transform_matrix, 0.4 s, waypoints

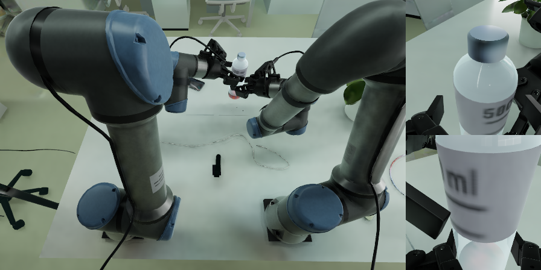R 521 -129 142, 58 69 -44, 76 -64 0, 57. L 519 -124 209, 37 -82 -44, -91 -42 1, 88. Camera -108 -1 761, 51 2 -86, 1 -100 -1
right matrix: 0.284 0.765 0.578 0.521 0.334 -0.644 0.688 -0.129 0.899 -0.002 -0.438 0.142; gripper: 0.057
left matrix: 0.191 -0.908 0.374 0.519 -0.394 -0.420 -0.817 -0.124 0.899 0.009 -0.438 0.209; gripper: 0.088

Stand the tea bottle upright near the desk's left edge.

right matrix: 0.285 0.765 0.578 0.521 0.334 -0.645 0.688 -0.129 0.899 -0.003 -0.439 0.142; gripper: 0.017
left matrix: 0.189 -0.905 0.381 0.521 -0.393 -0.425 -0.815 -0.130 0.900 0.004 -0.436 0.207; gripper: 0.045
